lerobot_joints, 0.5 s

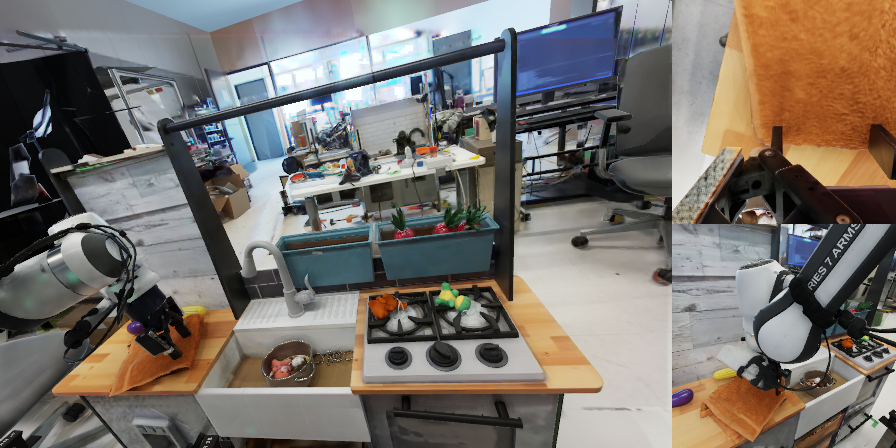R joints 22 64 -2 -87 -20 148 105, 624 211 36, 5 -18 -98, 92 39 -3, 66. Camera 231 -327 453, 90 24 -38, 17 -96 -21
{"j1.pos": 22.2, "j2.pos": 63.8, "j3.pos": -2.3, "j4.pos": -86.7, "j5.pos": -19.9, "j6.pos": 148.1, "j7.pos": 105.1, "grip.pos": 74}

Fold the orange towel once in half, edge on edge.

{"j1.pos": 21.0, "j2.pos": 67.7, "j3.pos": -1.9, "j4.pos": -83.8, "j5.pos": -20.1, "j6.pos": 151.2, "j7.pos": 103.4, "grip.pos": 74}
